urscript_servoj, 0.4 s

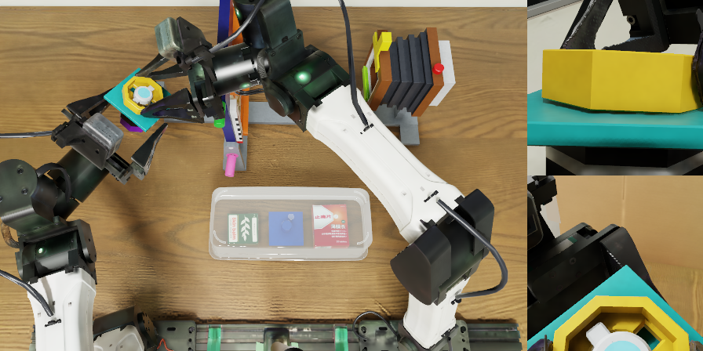R joints 38 113 111 -18 -63 -22, 317 180 374, -21 96 -16, 98 22 2, 50. L joints 18 52 35 20 56 13, 312 205 330, 80 -60 1, -58 -77 -26, 75. Camera 22 31 890, 33 -1 -94, 0 -100 1
servoj([0.6558, 1.9663, 1.9327, -0.3228, -1.1060, -0.3809]) # right
rq_move(122) # right
servoj([0.3102, 0.9069, 0.6158, 0.3414, 0.9728, 0.2292]) # left
rq_move(53) # left

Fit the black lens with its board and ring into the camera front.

rq_move(154) # right
servoj([0.3090, 0.9069, 0.6302, 0.3288, 0.9653, 0.2485]) # left
rq_move(52) # left
